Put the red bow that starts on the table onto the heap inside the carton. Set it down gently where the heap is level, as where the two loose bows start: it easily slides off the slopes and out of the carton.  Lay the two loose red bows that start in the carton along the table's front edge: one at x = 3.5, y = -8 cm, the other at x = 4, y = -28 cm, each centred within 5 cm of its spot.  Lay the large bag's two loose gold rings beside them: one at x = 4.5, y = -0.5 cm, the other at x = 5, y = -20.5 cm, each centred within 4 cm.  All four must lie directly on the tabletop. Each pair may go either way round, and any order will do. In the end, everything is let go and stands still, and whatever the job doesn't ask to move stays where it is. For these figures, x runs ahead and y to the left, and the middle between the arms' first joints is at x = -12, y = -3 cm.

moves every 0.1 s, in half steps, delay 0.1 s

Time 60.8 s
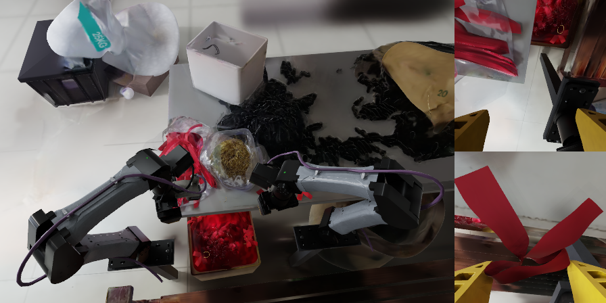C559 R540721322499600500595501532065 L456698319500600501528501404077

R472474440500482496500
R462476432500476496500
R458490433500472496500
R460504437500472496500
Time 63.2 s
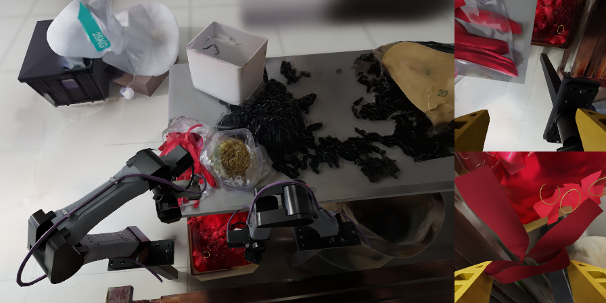C559 R528771301507600500532498595065 L456698319500600501528501404077

R473536499502484510500
R474540501503488507500
R478538501503490505500
R476530500503492505500
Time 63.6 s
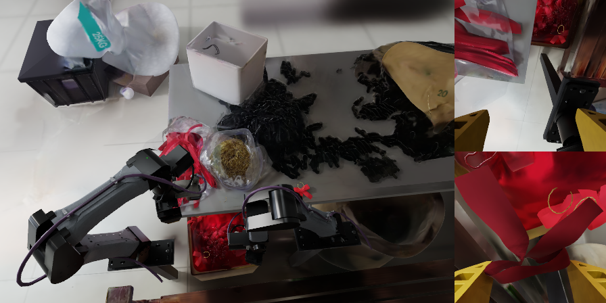C559 R528777301506600500527499596065 L456698319500600501528501404077

R476518500503494505500
R478516501503494505500
R481516502504494505500
R486520502503494503500
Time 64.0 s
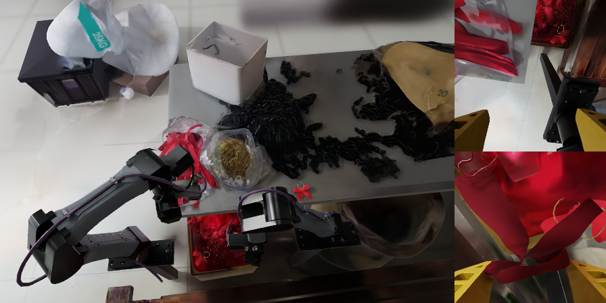C559 R527780301504600500526499597065 L456698319500600501528501404077

R486522502503494503500
R486522502503494503500
R485516500503496503500
R486510502503496503500
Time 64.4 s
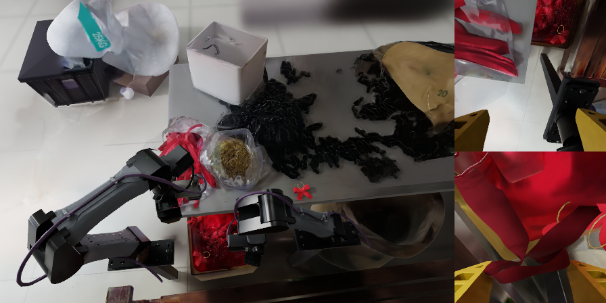C559 R527783301504600500526499597065 L456698319500600501528501404077

R486506502503496503500
R486504502
R487504501
R490504502
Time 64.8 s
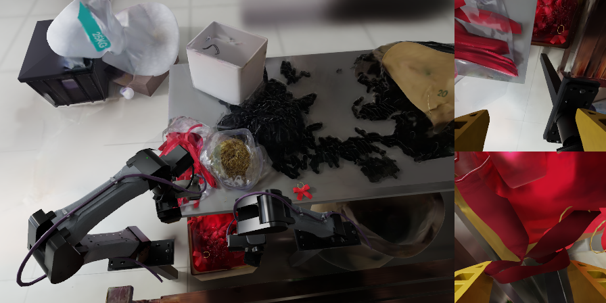C559 R526784301503600500526500597065 L456698319500600501528501404077

R493504503
R497502503
hold
hold
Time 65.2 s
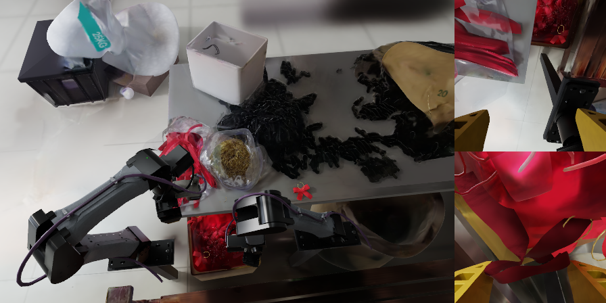C559 R525784301502600501524499597065 L456698319500600501528501404077

hold
hold
R500504500
R500508500
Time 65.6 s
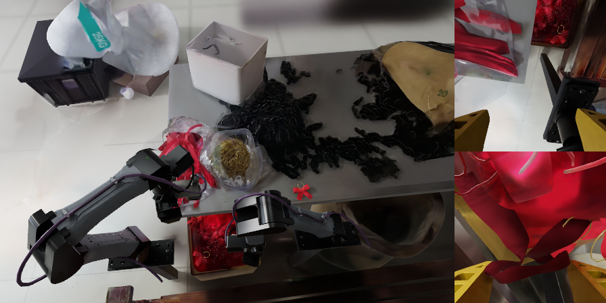C559 R525784301503600501524498597065 L456698319500600501528501404077

R500506500500500500515
R500504500500500500515
R500500500500500500510
hold
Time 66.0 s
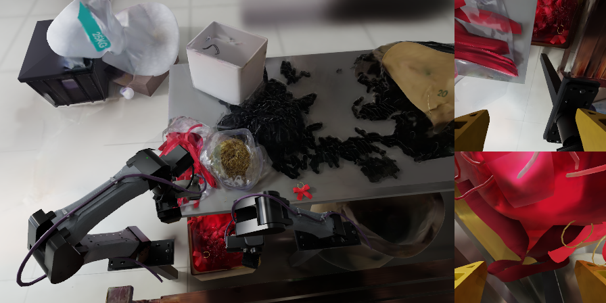C559 R524785301503600502524498597079 L456698319500600501528501404077

R504500498
R506500499
R506500499
R506500499
R506476499
R506452499
R504422500
R498398501
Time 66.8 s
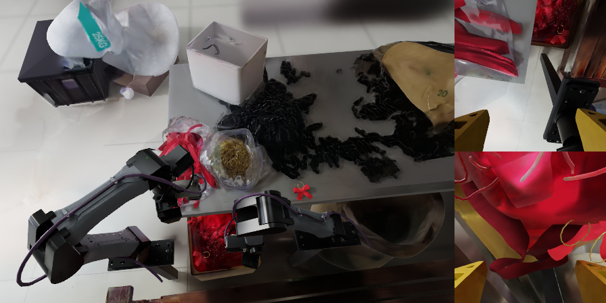C559 R524783301503600502524498597079 L456698319500600501528501404077

R501420502
R509424505498498496500
R524424509498498492500
R527406512498498492500
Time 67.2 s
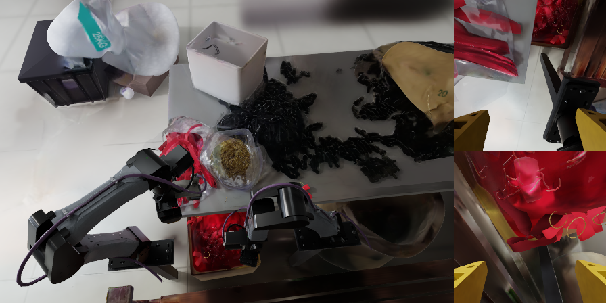C559 R522770301500600501523498597079 L456698319500600501528501404077

R519422507
R520422511
R530422513498500492500
R529408515498500492500
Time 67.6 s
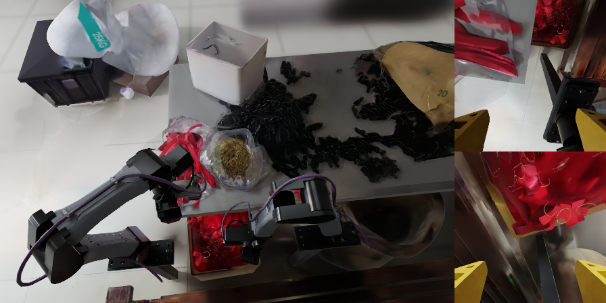C559 R523757302500600502520498598079 L456698319500600501528501404077

R521422512
R523422511498500492500
R521418512498500492500
R512400512
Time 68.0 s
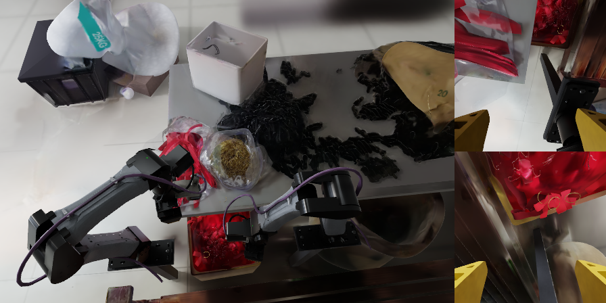C559 R525748303502600502519498598079 L456698319500600501528501404077

R505414511
R509416511497500499500
R518414511
R518400511498500496500
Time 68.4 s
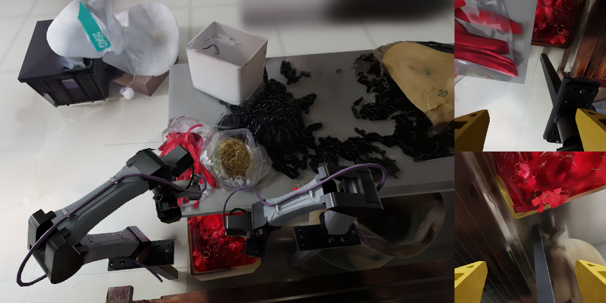C559 R525735304502600502518498598079 L456698319500600501528501404077

R510414508
R513414514497500499500
R519414522
R517400527498500496500
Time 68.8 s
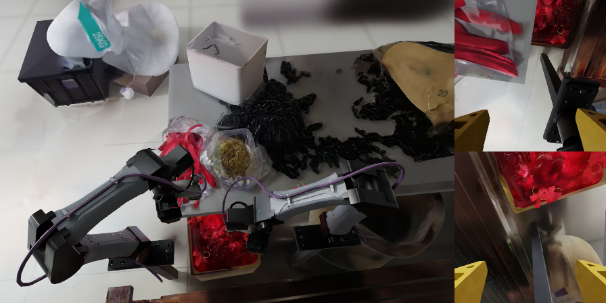C559 R526723305502600502517498599079 L456698319500600501528501404077

R511416519
R515422533497496499500 L510506489
R518428549 L522512477
R514420564 L530516469
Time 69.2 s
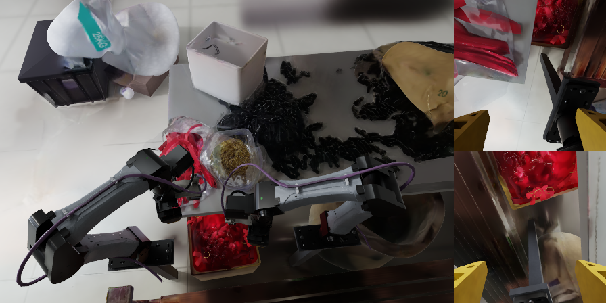C559 R525713310503600501516498599079 L457698318500600501527501404077

R507432545 L523518474
R508446551498492501495 L528526465498492505500
R511456561498492501495 L536536453499492507500
R504456582498494501492 L547544439497492508500
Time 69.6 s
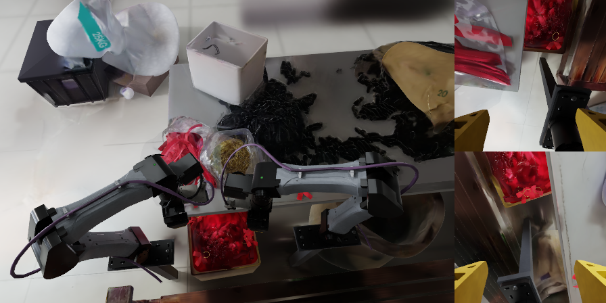C559 R525705319502600501515499599075 L464699313501600502524502403077

R502466561498494501495 L529538454499488507500
R501478550497492499493 L530546460501484506500
R504486547497492499500 L532556459503484507500
R500486557497494499500 L538568449502488508500
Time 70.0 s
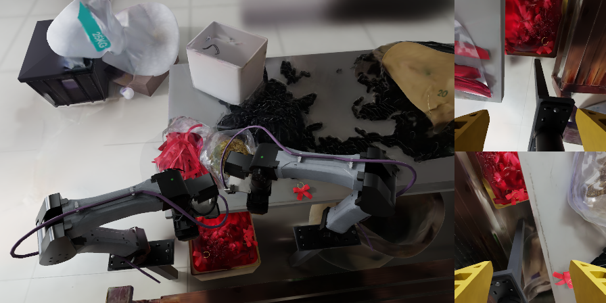C559 R524703328502600501514499599067 L470703306499600502525502403077

R499486545 L527554463503488505500
R497486541 L520562477504486505500
R499486545 L514576483504486505500
R496486559 L512594479503490507500
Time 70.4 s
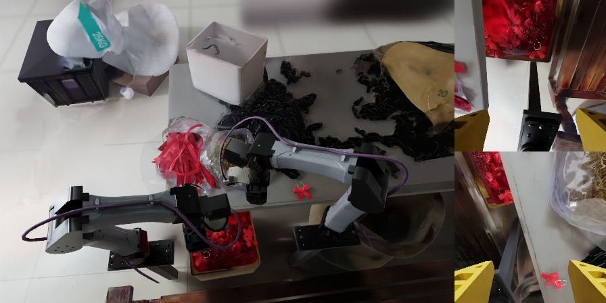C559 R523702336503600500511499599066 L476713300496600502527503404077

R499486545 L506574484504492505500
R498486543499498503495 L507574490504494500500
R499486545499496503495 L505580496504494500500
R498486558499498503495 L497598495504494505500
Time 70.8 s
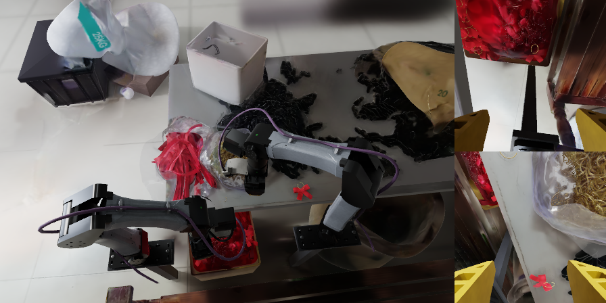C559 R522702342503600500511499599062 L478722298494600502529504404077

R499488547 L496578495504496505500
R499488547498498501495 L497576495505496502500
R499486551 L498580496506498499500
R498486558498498501500 L489590496505498502500
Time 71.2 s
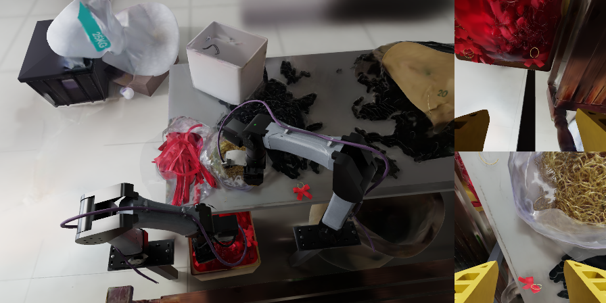C559 R521702351502600500510499600056 L479736297492600503530505405077

R499490569 L483594497
R498490573496496502500 L486594498
R500490557 L490570498
R499496555496498502495 L488572497
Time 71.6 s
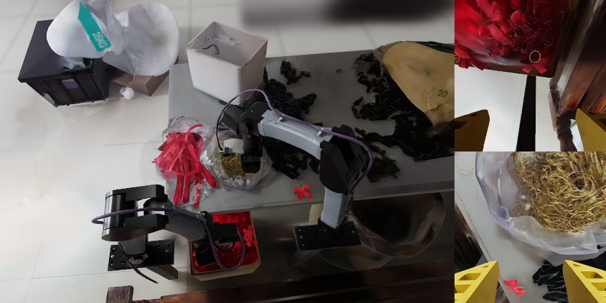C559 R519702361502600501509499600056 L477748297489599503530506405077

R497500552496496502495 L488574499
R497500546496498502495 L481564498
R500504538 L474562496
R500504529 L481554498
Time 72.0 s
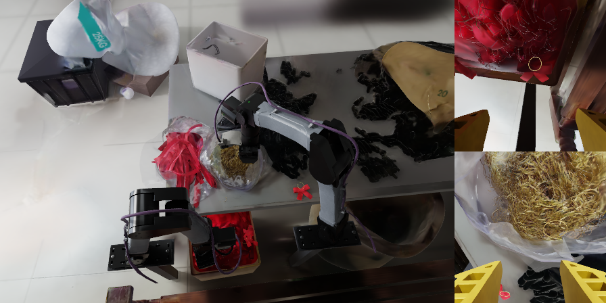C559 R518704369502600500508499600050 L476758297490599503530506405077

R499504527 L479556498
R501504526 L474548496
R499504522 L477538497
R498502521 L477530497
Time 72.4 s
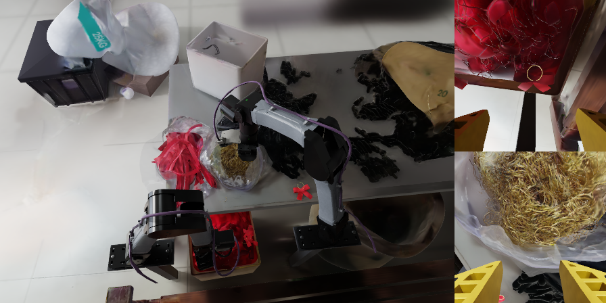C559 R517706372503600499507500600049 L476765297492600504530506405077

R498502519 L472528497
R498500519 L468526497503498505500
R496500520 L465524496501498506500
R495500522503504505500 L465522496502498508500
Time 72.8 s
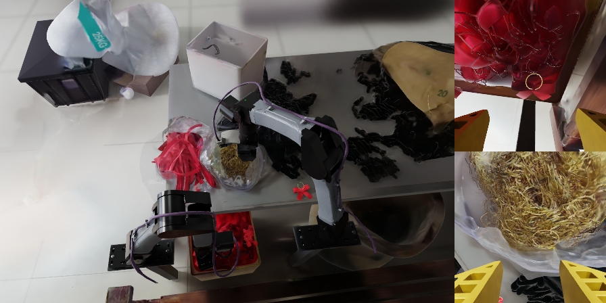C559 R517708373504600498506501600049 L477769297494600504530506405077

R493500523503504505500 L465520496502498508500
R493498523503504505500 L465516496502498508500
R495496522503504507500 L468510497503498505500
R496494520503504507500 L470506496503498505500
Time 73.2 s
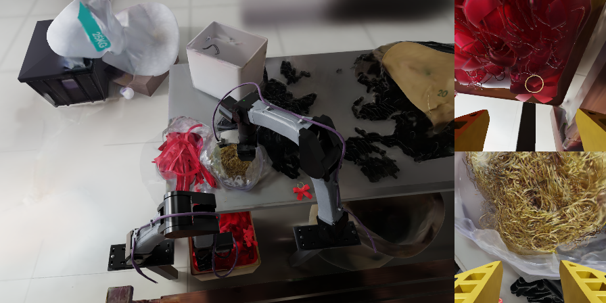C559 R516709373505600498506502600049 L476772297494600504530506405077

R496492520503504507500 L468504497502498508500
R497492517503504507500 L465504496502498508500
R497492517503504507500 L463504495502498508500
R496492515503502505500 L467504495502500508500
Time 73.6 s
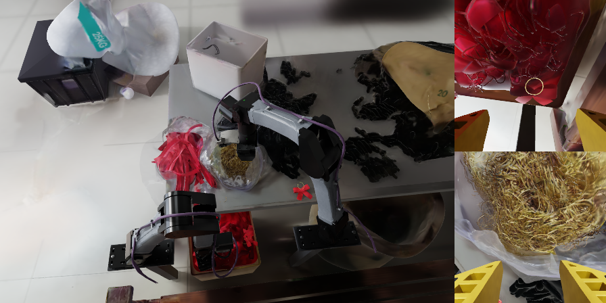C559 R516709374504600498507501600049 L476772297494600504531506405077

R496492511 L479504497501500506500
R495494504 L490502498
hold
hold
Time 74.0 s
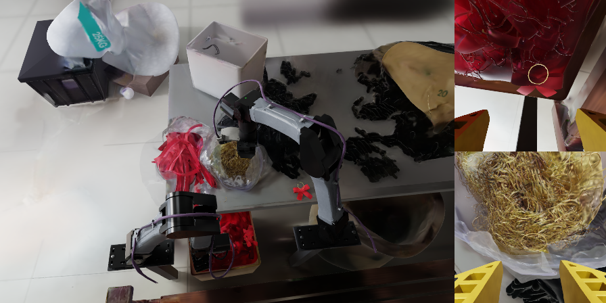C559 R516708376502600500507500600049 L472772296491599505531507405077

hold
R497508499 L498514496
R498514501 L497530493
R496522502 L497538493
R498528501 L506538495
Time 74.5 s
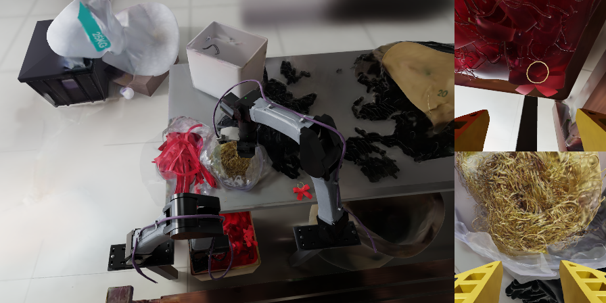C559 R516708377502600501507499600049 L470775295488599505530508405077

R499526498 L520522500501498493500
R502528495 L528520503500498491500
R506530493 L528520503500500491500
R505532491495502498500 L523522503501500493500
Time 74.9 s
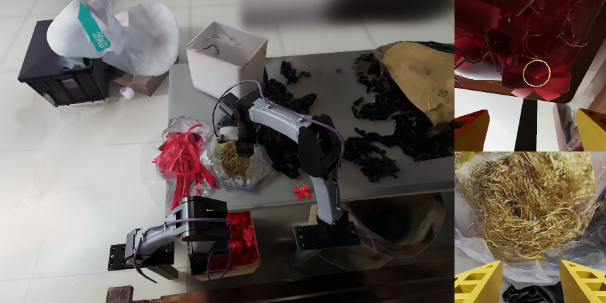C559 R514709378500600502507498600049 L469779295488599505530508405077

R507528490494502496500 L516516501499500494500
R507528490494500496500 L519514502499500494500
R507528490494500496500 L519516502499500494500
R507528492495500498500 L517520503
